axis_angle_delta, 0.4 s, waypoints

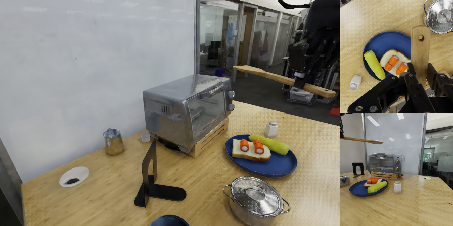R 360 41 322, 6 -3 -100, 50 87 0, 23. Camera 307 530 422, 66 -63 -41, -70 -71 -3

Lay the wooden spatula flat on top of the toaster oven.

position: 18.3 1.2 0.1; rotation: 0.08 0.10 -0.99 29.5; gripper: 0.0
